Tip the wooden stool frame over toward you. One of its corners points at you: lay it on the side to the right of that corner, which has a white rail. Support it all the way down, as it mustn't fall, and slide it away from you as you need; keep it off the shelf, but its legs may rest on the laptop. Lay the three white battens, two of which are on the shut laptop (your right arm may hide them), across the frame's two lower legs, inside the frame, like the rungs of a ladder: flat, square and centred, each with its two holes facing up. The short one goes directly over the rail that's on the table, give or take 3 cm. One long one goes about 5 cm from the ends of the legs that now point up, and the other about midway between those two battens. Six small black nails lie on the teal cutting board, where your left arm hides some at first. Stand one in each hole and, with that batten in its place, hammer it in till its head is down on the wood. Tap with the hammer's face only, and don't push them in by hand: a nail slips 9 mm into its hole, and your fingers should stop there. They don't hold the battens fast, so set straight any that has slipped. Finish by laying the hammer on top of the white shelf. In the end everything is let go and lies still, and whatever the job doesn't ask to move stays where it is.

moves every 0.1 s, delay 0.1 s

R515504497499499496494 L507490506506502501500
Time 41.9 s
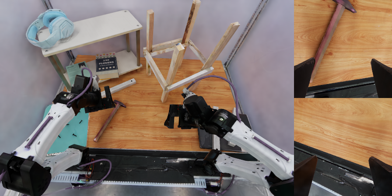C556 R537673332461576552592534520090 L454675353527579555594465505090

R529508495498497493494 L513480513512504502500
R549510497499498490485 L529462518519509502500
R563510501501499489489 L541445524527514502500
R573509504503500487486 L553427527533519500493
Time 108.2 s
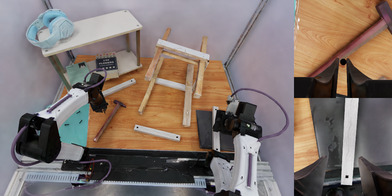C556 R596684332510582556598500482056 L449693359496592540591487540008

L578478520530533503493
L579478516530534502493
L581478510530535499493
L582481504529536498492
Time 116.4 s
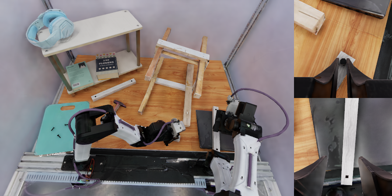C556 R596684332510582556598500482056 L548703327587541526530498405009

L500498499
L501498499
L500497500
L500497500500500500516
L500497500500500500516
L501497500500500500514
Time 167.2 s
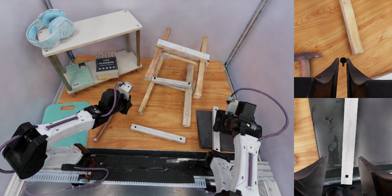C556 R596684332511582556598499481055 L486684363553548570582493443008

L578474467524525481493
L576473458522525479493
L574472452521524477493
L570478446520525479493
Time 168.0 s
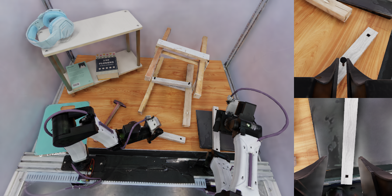C556 R596684332511582556598499481055 L526695331590522539540496409008

L536482478507510488492
L528474491506506489492
L521472496506504490492
L516473499505503491492
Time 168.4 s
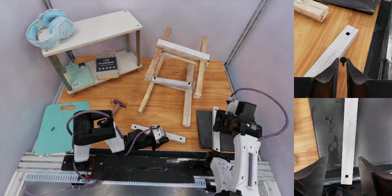C556 R596684332511582556598499481055 L534700322594518529530497405008

L515474500505503492492
L514476500505503493492
L514478500505503494492
L512481499504502495492
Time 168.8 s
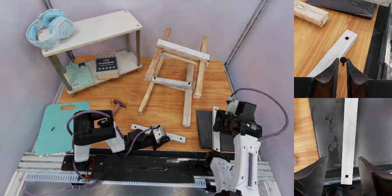C556 R596684332511582556598499481055 L535698322594516529530497405008

L507486499503502496492
L503492498
L501495499
L500496500
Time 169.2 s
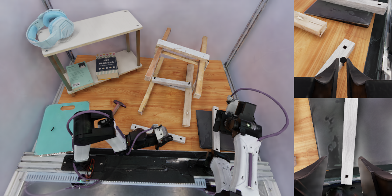C556 R596684332511582556598499481055 L538694322596511527527499404008

L500497500
L500497500
L500497500
L500497500
L500497500
L500497500
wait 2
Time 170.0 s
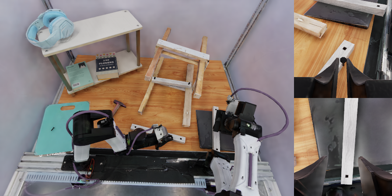C556 R596684332511582556598499481055 L538694322596510527527500404008

hold
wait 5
L514502504
L526503507
L527504507
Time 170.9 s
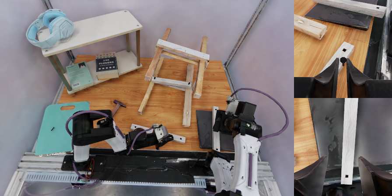C556 R596684332511582556598499481055 L540691322596507527527500404008

L524517507500500504492
L518528505499500507492
L518529505499500507492
L517525505499500506492
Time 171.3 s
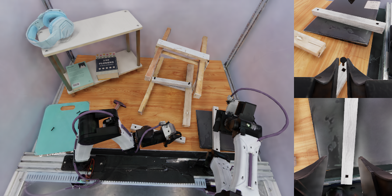C556 R596684332511582556598499481055 L549689325596503527527499404008

L510522503499500506492
L505525501499500506492
L501529501499500506492
L500532500499500506492
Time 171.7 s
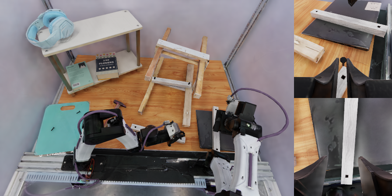C556 R596684332511582556598499481055 L552690325596503527527499404008

L501530501499500505492
L501524501500500503492
L502521501
L502517501
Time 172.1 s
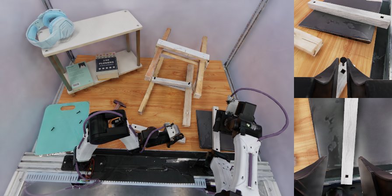C556 R596684332511582556598499481055 L552695325596507527527499404008

L501515501
L501512501
L501511501
L500512501
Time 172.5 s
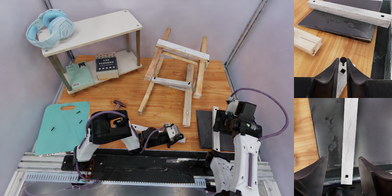C556 R596684332511582556598499481055 L552696325596506527527499404008

L500513501
L500512500
L500508501
L500502501
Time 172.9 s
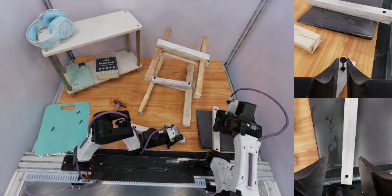C556 R596684332511582556598499481055 L552699325596508527527500404008

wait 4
L499503500499499501492
L498506500
L498506500
L498509500499500502492
L497511499499500503492
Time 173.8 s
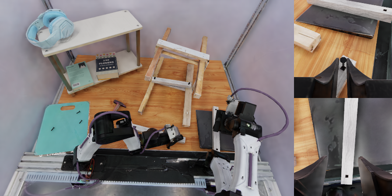C556 R596684332511582556598499481055 L552700326596508527527500404008

L498510500
L498508500
L498507500
L498505500
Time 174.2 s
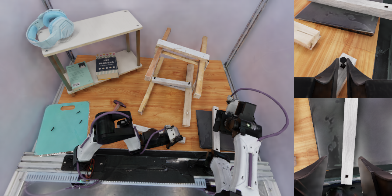C556 R596684332511582556598499481055 L552702325596510527527500404008

L498504500
L498504500
L498504500
L498504500
L498504500
L498504500
L498503500
L498503500
L499503500
L499503500
L499503499
L499503500
L499502500
L499502500
L499502499
L499502499
L499502500
L499502500500500501516
L499502500500500501516
L499502500500500501514
hold
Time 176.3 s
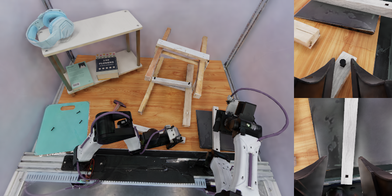C556 R596684332511582556598499481055 L552702325596511527527500404022

hold
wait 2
L496497499499500502500
L492494497498500505500
L479489501498499510500
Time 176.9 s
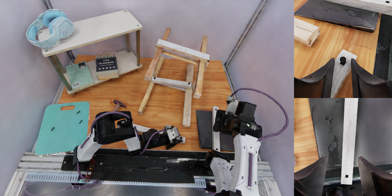C556 R596684332511582556598499481055 L551703325596512527527500404023

L468485505499499514500
L445491518499498522500
L429499531499497528500
L417506540497494532500
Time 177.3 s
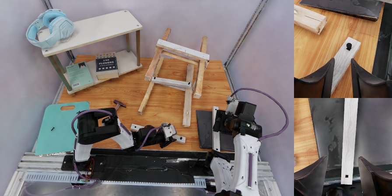C556 R596684332511582556598499481055 L541700328592526528529502404023

L412510539496494533500
L411512531493494534500
L408513525491494534500
L405510520489493534500
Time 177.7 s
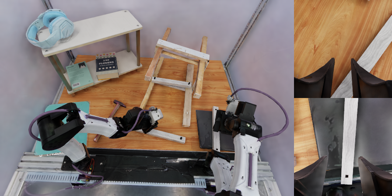C556 R596684332511582556598499481055 L515698344578550539540509409023

L406503519488492533500
L410493515487492530500
L412488510485492528500
L409489503483491529500
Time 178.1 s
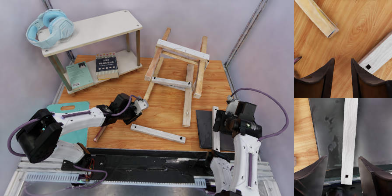C556 R596684332511582556598499481055 L486699354552574542550513414023

L406489500482489530500
L407491496480489529500
L407493494478488529500
L410500488474488527500
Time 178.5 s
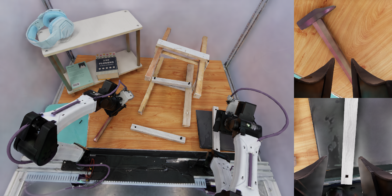C556 R596684332511582556598499481055 L462696358528589537558514420023

L412504483471488526500
L418508478469487522500
L423510476469486520500
L434511476471486516500
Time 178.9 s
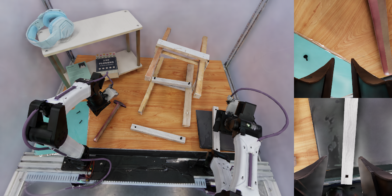C556 R596684332511582556598499481055 L433700356499599511571508430023

L443509477474487513500
L460506485481490507500
L473503492487493504500
L486498496493497502500
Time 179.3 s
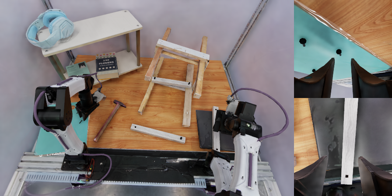C556 R596684332511582556598499481055 L417706352489599487581501441023

L494494497495499501500
L497491497497501501500
L497491497497501500500
L497491497497501500500
L497491496497501501500
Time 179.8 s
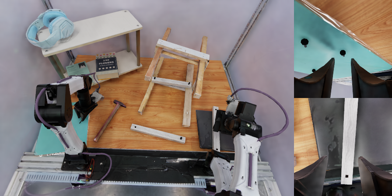C556 R596684332511582556598499481055 L415707352489598484582500442023

L498493497
L499495496
L499497497
L500499498
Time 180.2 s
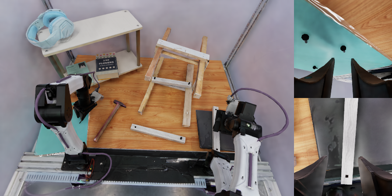C556 R596684332511582556598499481055 L414705351488598482581499442023

hold
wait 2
L499506501501497500500
L498511501500495500500
L498514501501493500500
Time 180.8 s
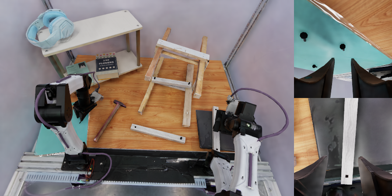C556 R596684332511582556598499481055 L414705351488597481581499442023

L498517500500492499500
L499514500501493499500
L501514499501494499500
L502514498500496499500
